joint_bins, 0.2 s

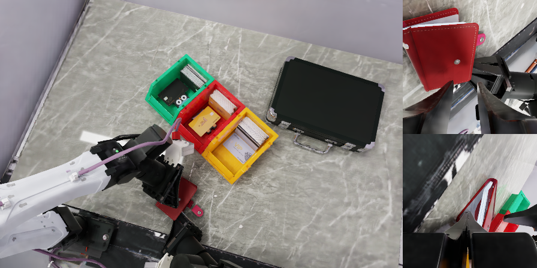R joints 86 106 27 39 17 -75, 103 55 12, 35 73 -59, 25 54 80, 0. L joints -36 86 42 -29 34 -26, 145 75 66, -12 -61 -78, -22 -75 62, 34. Camera 143 -4 766, 26 7 -96, 27 -96 0

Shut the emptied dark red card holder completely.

128 128 128 128 128 128 0 131 130 126 128 126 133 37
